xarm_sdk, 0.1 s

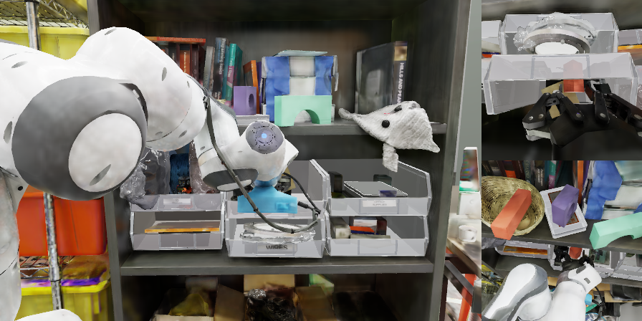R 679 9 194, 72 41 -56, -49 87 1, 59. Camera -85 -418 449, 82 54 -19, 55 -84 -1
arm.set_servo_cartesian([678.8, 9.2, 194.0, 179.2, 56.1, -151.3])
arm.set_gripper_position(573)

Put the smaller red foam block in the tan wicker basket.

arm.set_servo_cartesian([682.9, 10.6, 188.9, 179.6, 56.7, -151.4])
arm.set_gripper_position(575)
